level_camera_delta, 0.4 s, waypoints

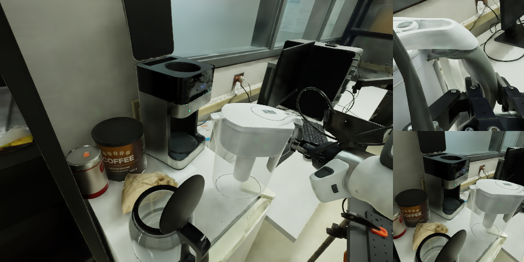R 309 309 447, -15 31 94, 97 23 8, 23. Camera 523, 4 55 83, 100 -8 0

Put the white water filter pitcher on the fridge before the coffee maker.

R450516471505495498477
